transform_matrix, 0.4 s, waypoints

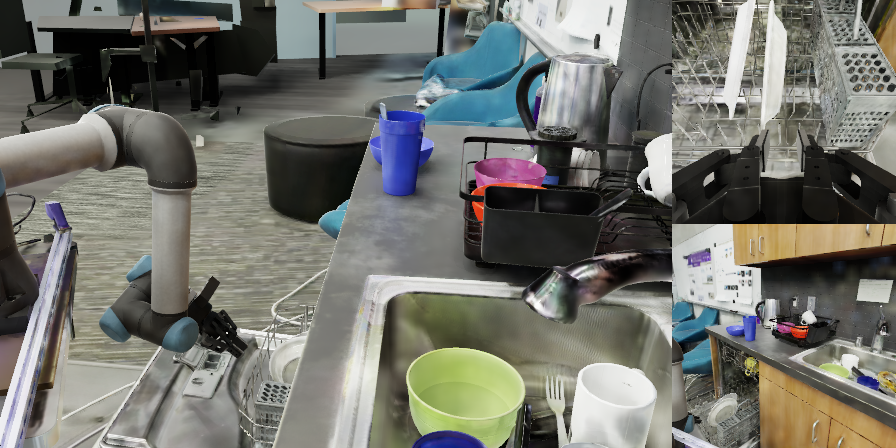R 413 324 269, 68 -31 -67, -41 -91 1, 26. Camera 260 -987 1146, 26 88 -40, 96 -29 0
matrix: 0.610 -0.409 0.678 0.413 -0.265 -0.912 -0.312 0.324 0.746 0.010 -0.666 0.269; gripper: 0.026

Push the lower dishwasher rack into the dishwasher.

matrix: 0.610 -0.408 0.679 0.398 -0.269 -0.913 -0.307 0.316 0.745 0.004 -0.667 0.217
